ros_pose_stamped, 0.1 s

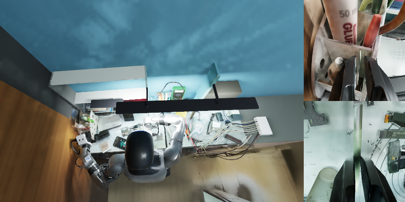R 218 -23 46, -4 0 -100, -1 100 0, 7. L 202 390 95, 90 17 -40, 19 -98 3, 10. Camera -25 -38 1046, 42 -2 -91, -6 -100 -1
right_pose: {position: {x: 0.2183, y: -0.0230, z: 0.0457}, orientation: {x: 0.006, y: -1.000, z: 0.000, w: 0.019}}
right_gripper: {position: 0.0072}
left_pose: {position: {x: 0.2024, y: 0.3903, z: 0.0953}, orientation: {x: -0.832, y: -0.091, z: -0.546, w: 0.040}}
left_gripper: {position: 0.0097}

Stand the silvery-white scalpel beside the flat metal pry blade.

right_pose: {position: {x: 0.1928, y: -0.0212, z: 0.0833}, orientation: {x: -0.152, y: -0.983, z: -0.036, w: 0.098}}
right_gripper: {position: 0.0000}
left_pose: {position: {x: 0.1876, y: 0.3871, z: 0.1091}, orientation: {x: -0.828, y: -0.086, z: -0.552, w: 0.042}}
left_gripper: {position: 0.0087}
